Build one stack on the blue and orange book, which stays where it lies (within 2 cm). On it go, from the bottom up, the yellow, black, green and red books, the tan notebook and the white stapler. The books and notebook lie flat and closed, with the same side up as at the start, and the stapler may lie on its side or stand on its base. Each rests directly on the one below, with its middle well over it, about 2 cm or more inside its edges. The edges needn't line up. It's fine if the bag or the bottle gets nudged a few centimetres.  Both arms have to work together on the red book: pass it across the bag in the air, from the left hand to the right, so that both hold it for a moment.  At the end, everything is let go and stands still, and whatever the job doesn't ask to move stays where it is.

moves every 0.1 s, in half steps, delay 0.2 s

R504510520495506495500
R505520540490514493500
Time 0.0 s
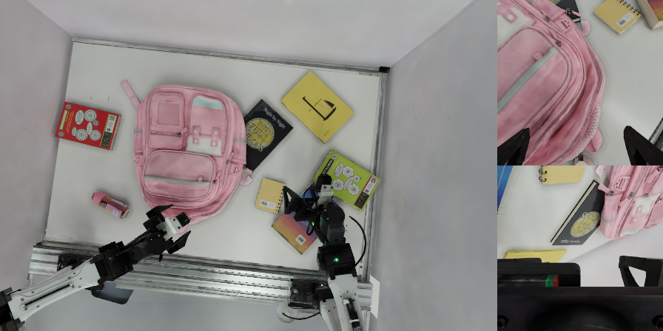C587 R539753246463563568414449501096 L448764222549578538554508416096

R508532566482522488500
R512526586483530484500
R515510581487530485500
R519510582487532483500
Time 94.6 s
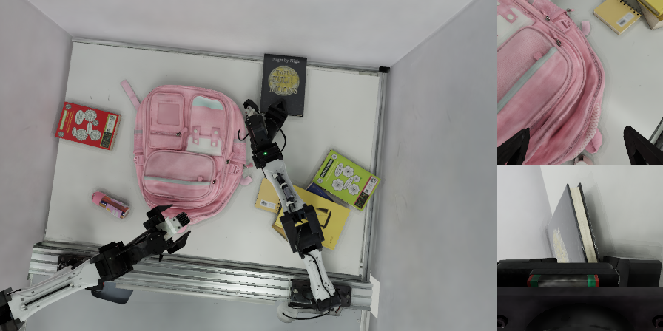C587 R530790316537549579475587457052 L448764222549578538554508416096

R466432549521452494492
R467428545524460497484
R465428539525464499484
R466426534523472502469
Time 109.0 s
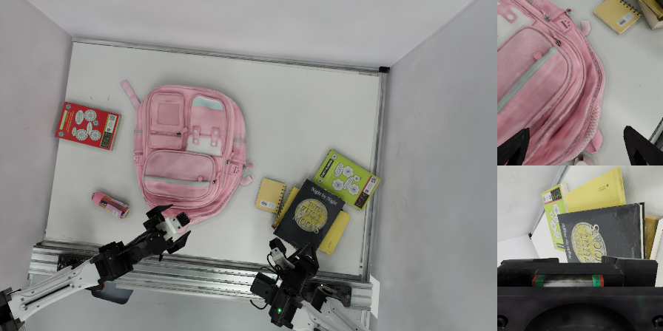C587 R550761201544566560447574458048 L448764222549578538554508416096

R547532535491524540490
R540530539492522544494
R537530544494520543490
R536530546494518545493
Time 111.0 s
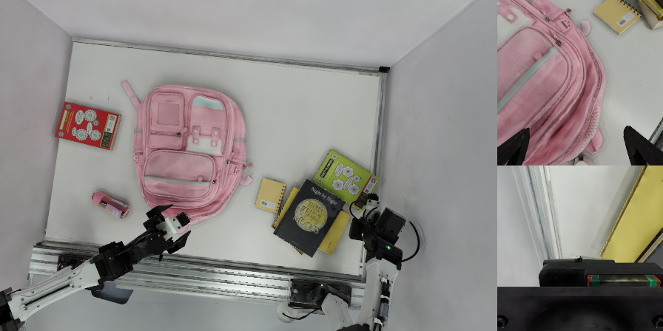C587 R594783218507598520401503516000 L448764222549578538554508416096

R501534527512500505500
R502526531513500503500
R504522530513500503500
R502522529511500503500
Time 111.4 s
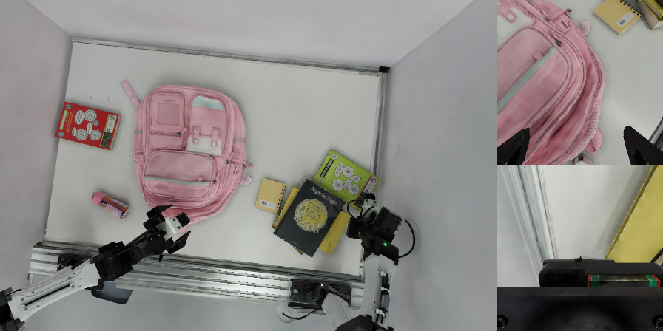C587 R594789218506598521401502516000 L448764222549578538554508416096

R501518527511500503500
R501516527511500503500
R501516525511500503500
R501518525509500504500
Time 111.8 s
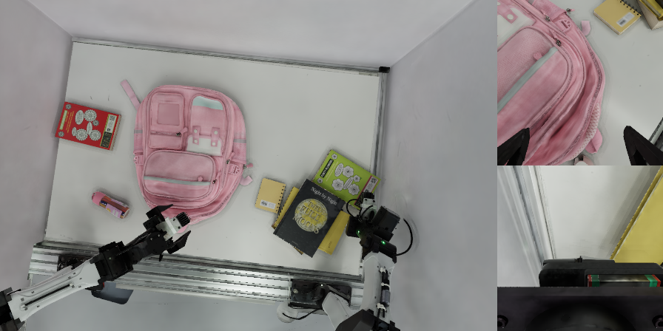C587 R594792219506598521401503516000 L448764222549578538554508416096

R500520523509500504500
R500514523509498504500
R498508523509498504500
R500502523509500504500
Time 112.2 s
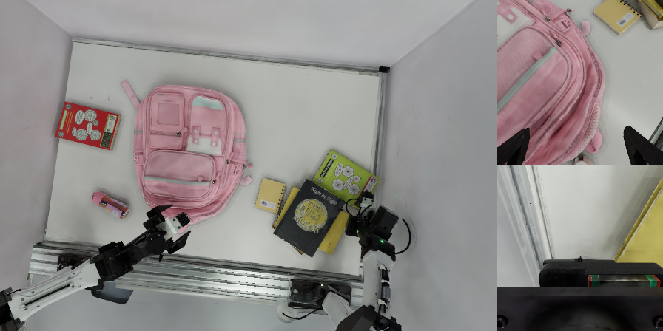C587 R594794219506597521401503516000 L448764222549578538554508416096

R500502521509500504500
R498502521510500506500
R498502521510500506500
R499502517507500504500
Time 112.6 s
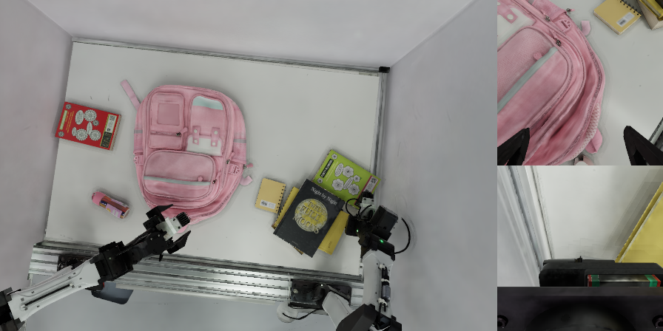C587 R594795220506597522401503516000 L448764222549578538554508416096

R499500513505500503500
R500498508
R501498504
hold
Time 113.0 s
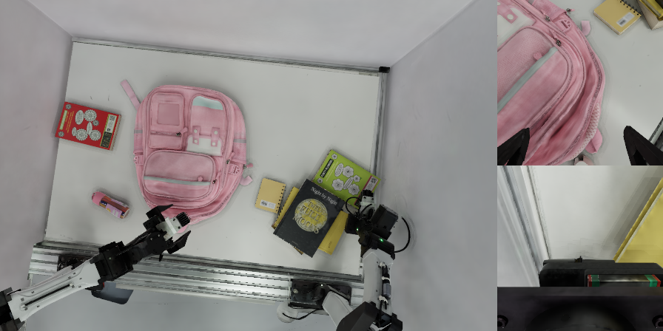C587 R594795222504597525401501515000 L448764222549578538554508416096

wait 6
R502498508
R502498516
R505496524
R506492529
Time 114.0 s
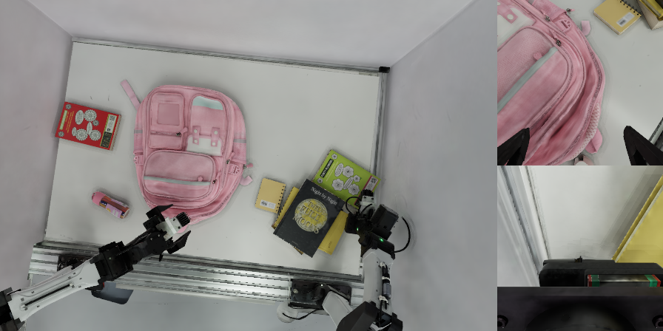C587 R594795222504597525401500516000 L448764222549578538554508416096

R506490529
R506488529
R506486529
R507484531
